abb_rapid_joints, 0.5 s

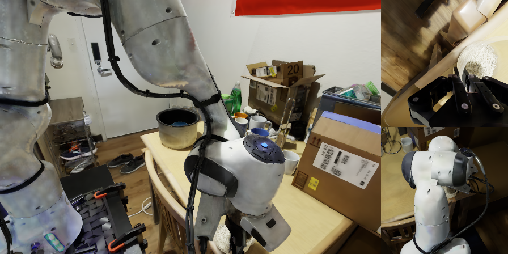R joints -20 21 -18 -136 25 154 -14, 392 -315 60, 5 6 -100, 72 69 8, 12. Camera 123 -473 573, 51 72 -47, 82 -57 3
MoveAbsJ [-19.8,20.7,-18.1,-135.6,24.9,154.1,-13.7], vmax, fine, tool0;
g_MoveTo 12.0;

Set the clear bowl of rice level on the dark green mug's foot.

MoveAbsJ [-18.0,15.6,-20.8,-136.5,20.0,150.4,-9.9], vmax, fine, tool0;
g_MoveTo 0.1;
